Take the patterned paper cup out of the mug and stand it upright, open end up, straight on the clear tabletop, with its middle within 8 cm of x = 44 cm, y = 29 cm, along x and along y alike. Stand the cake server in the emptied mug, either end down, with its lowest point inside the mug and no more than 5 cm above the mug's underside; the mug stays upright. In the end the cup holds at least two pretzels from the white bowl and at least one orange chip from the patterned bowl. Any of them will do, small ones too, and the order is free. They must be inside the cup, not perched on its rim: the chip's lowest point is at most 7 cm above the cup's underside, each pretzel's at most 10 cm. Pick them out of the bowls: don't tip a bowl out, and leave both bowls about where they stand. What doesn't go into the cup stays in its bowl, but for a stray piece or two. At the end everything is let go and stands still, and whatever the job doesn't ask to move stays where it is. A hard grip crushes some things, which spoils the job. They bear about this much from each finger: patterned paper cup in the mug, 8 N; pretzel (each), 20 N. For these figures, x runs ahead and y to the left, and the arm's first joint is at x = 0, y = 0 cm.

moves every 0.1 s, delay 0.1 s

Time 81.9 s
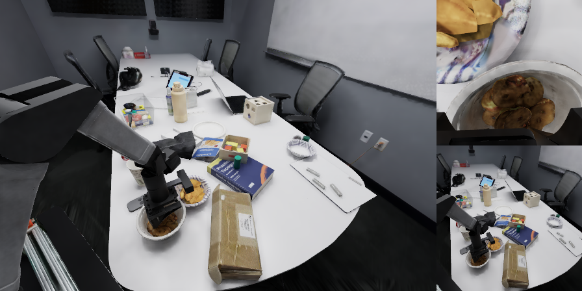C537 R452639327508600495546491412052

R508505500501501497500
R507504500
R507504500
R506503499
R506503499
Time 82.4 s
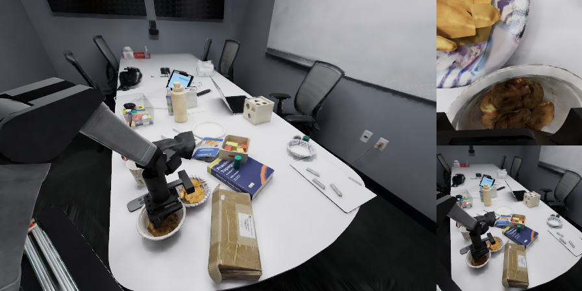C537 R453640327509599495546491412052

R505503499
R503503498
R501502497
R500502497
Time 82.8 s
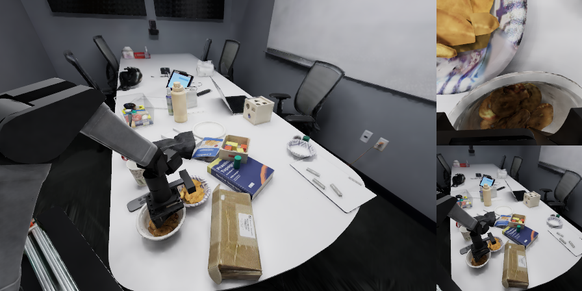C537 R454640328511599496545491411052

R499501497
R498500497
R498500498
R498500498
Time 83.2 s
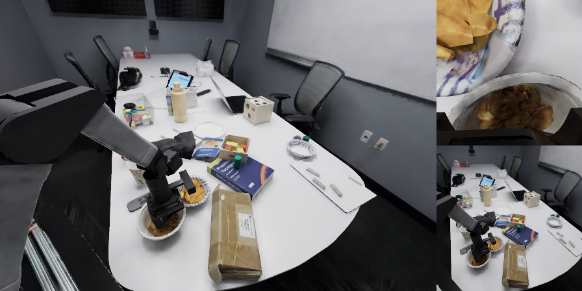C537 R454641327512599496545491411052

R498500498
R498500498
R498500498
R498500498
R499500499
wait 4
R499499499499500501495
R499499499499500501495
R499499499500500501495
R500500501500500500495
R500500502501500500495
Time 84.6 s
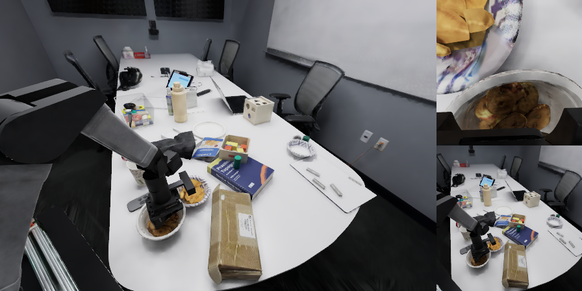C537 R454641326511599495545490411044

R501500502501500500495
R501500502501500500495
R501500502501500500495
R501500502501500500495
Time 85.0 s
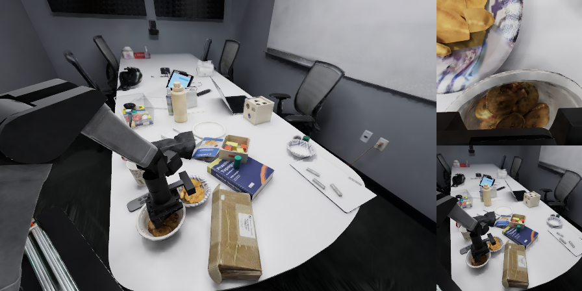C537 R454641326511599495545490411038

R501500502501500499508
hold
hold
hold
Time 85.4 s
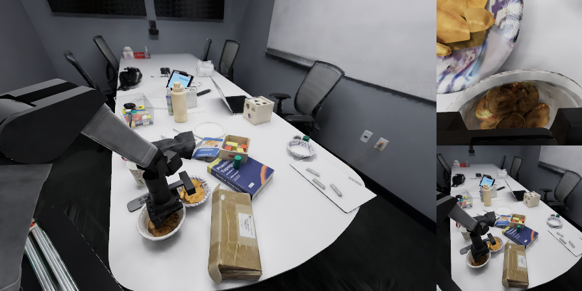C537 R454641326511599495545491411038

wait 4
R502486504
R503473507503500498500
R499462509503499499500
R496452511503498499500
R494452510501499500500
R493456508498499501500
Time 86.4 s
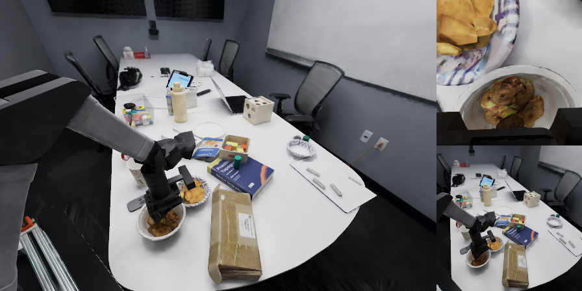C537 R454634328512599497545492411038

R493469504497500501500
R493479499497501501500
R494485497497501501500
R496486499
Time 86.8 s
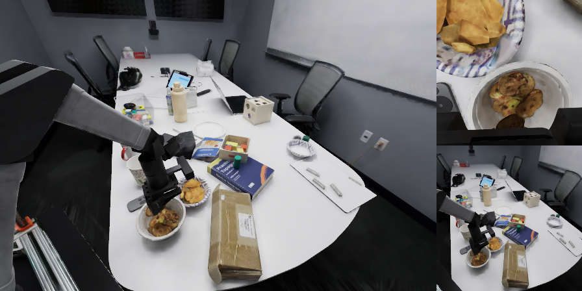C537 R453628329511599496546491412038

R498486502
R499486504
R500488505
R500491504
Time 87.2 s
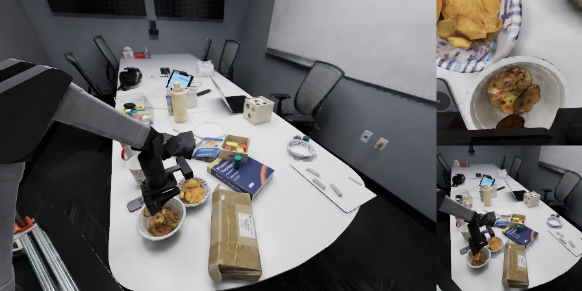C537 R452626329510599494546490412038

R501495501
hold
hold
hold
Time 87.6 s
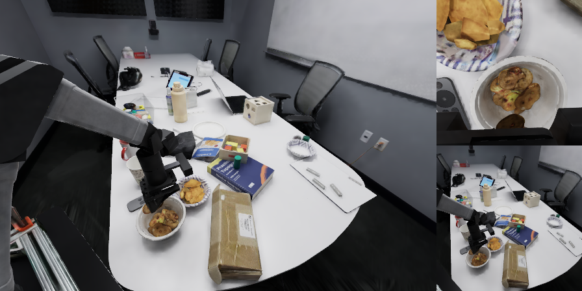C537 R452624330511599495546490412038

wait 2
R496488511503498499500
R491476522505495498500
R483463536507491498500
R477455544508488498500
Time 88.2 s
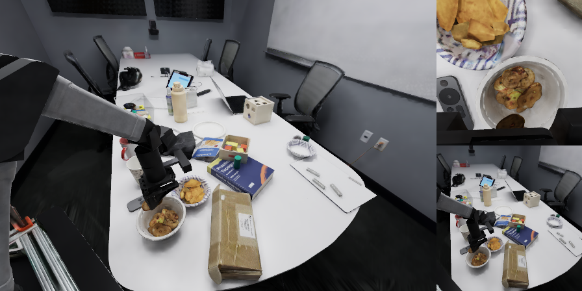C537 R451621333512599497548491413038

R471461546506487498500
R467470543503486499500
R465486542500486500500
R465501542497486500500
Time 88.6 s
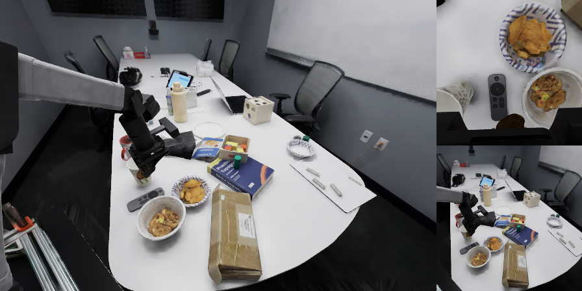C537 R443605352516598513561500421038

R466517541495486500500
R466523540495486499500
R471521536496487499500
R476517532497488498500
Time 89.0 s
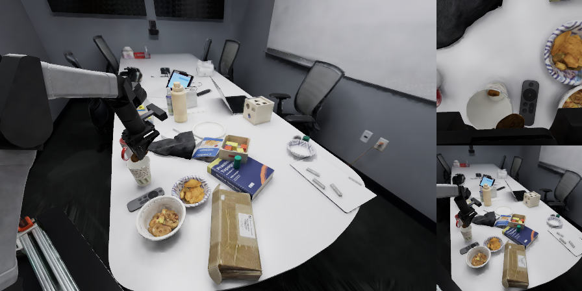C537 R432605370515597518572502430038

R487514516496492499500
R496514502495495499500
R501515491493497499500
R502516491493498499500
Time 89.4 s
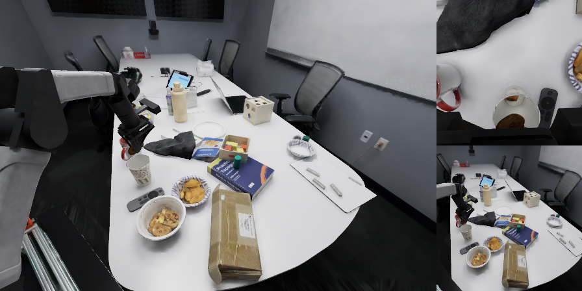C537 R426605378514597521577503436038

R502516493494498500500
R501516495495498500500
R501514496496498500500
R501510497
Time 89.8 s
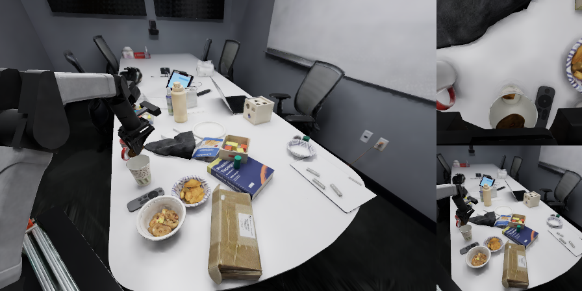C537 R426607377515597518577500436038

R501504499
hold
hold
R505509499
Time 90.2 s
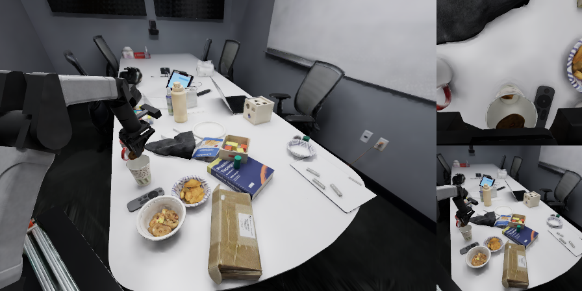C537 R427609376515598516578499438038

R508517499500502500500
R508517499
R506518501
R504519504
R502521503
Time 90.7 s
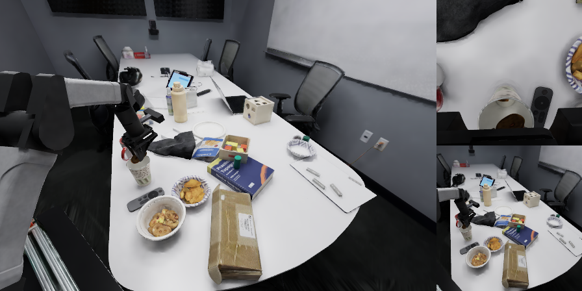C537 R429613375515598515577498436038

R501517502
R501515503
R501512504
R501513503
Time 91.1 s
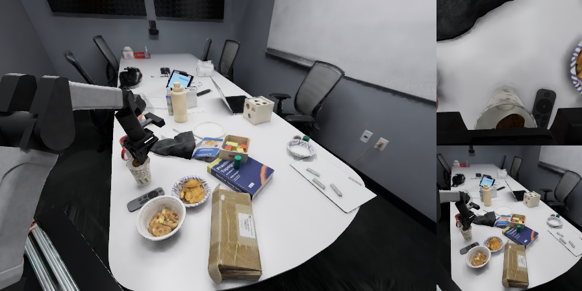C537 R429617375515598515577498437038

R500514501
R500515501
R500515501
R500512502
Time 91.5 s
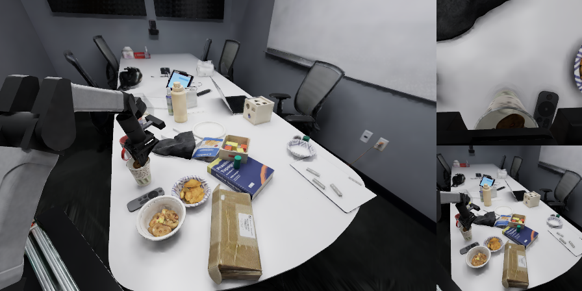C537 R429620375515598515577498436038

R500509501
R500506501
R500505501
R500505500
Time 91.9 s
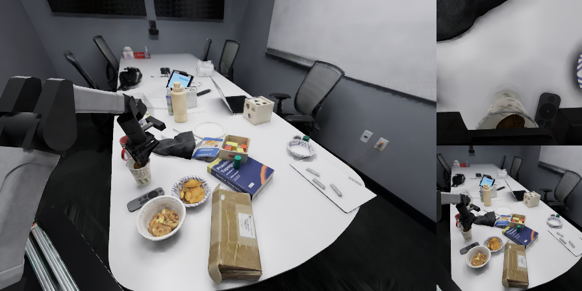C537 R429621376515598516577498436038

R500505500
R500504500
R500502500
hold
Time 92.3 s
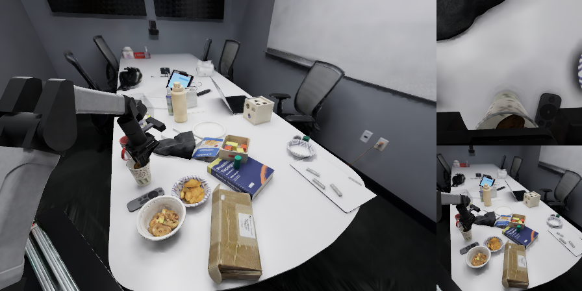C537 R429622375515598516577498436038

hold
hold
hold
hold
R499500500500500500514
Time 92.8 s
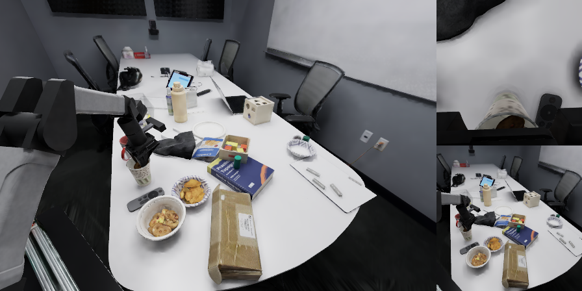C537 R429622376515598516577499436038

R500500500500500500509
hold
hold
hold
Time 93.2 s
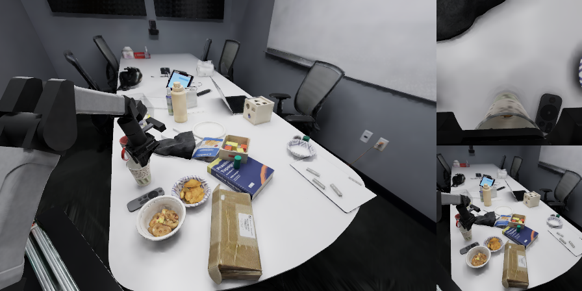C537 R429622376515598516577499436045

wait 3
R500481501502500500500
R500461503503500500500
R500446500503500500500
R500432500504500500500
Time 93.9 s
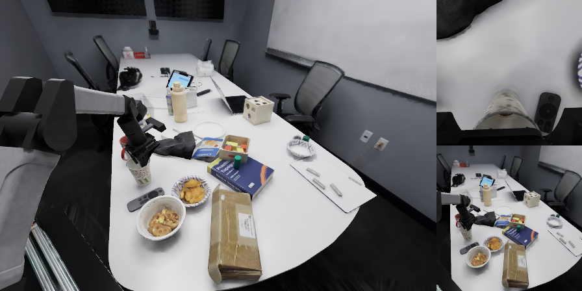C537 R429621375515598515577498437045

R499428490504500500500
R498430478503500500500
R497438465
R497447457499500500500
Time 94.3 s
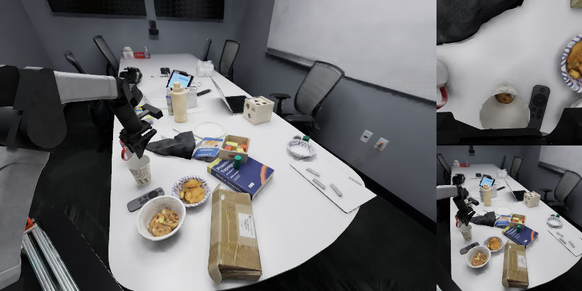C537 R428605373515597517577499436045

R497465467
R498477482
R499487492
R499490494
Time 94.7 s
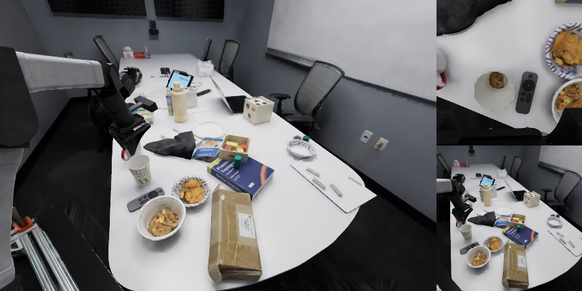C537 R428597365515598516577499436045

R499489494
R499488495
R499489496
R500489498
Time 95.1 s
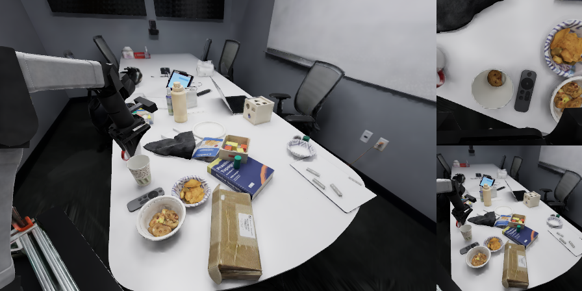C537 R428597364515598515577498437045

R500492499
R500496500
hold
hold
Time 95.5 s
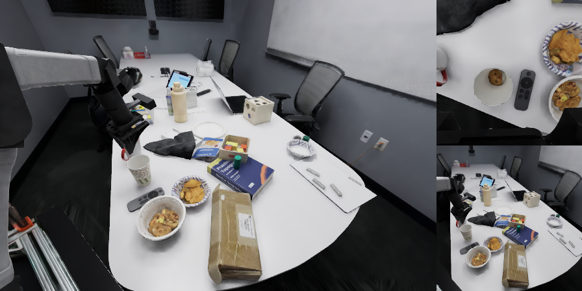C537 R428594363515597517577499436045

hold
hold
hold
hold
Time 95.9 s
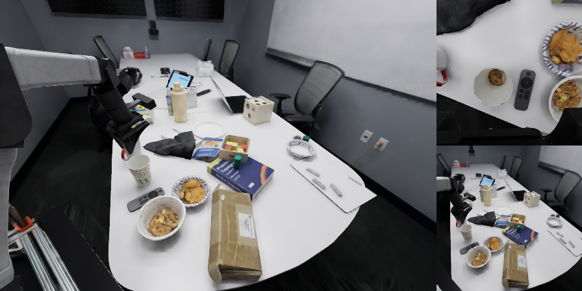C537 R428594363515597517577499436045

hold
hold
hold
hold
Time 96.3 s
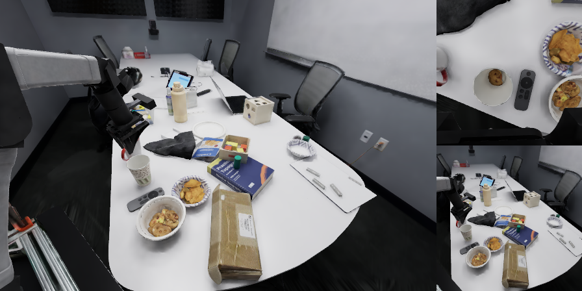C537 R428594363515597517577499436045

hold
hold
hold
hold
